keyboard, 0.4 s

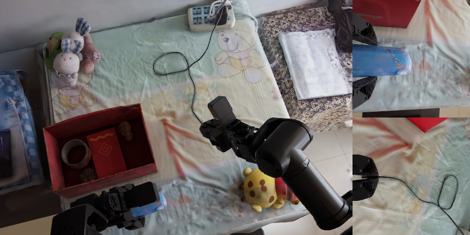R 90 981 336, -36 80 48, 79 0 61, 3. L -104 954 87, 31 94 11, 28 2 -96, 60. Camera 1014, 0 94 35, 100 0 0

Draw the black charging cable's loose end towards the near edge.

R> a5 s49 k2 l2 x3 L> x22
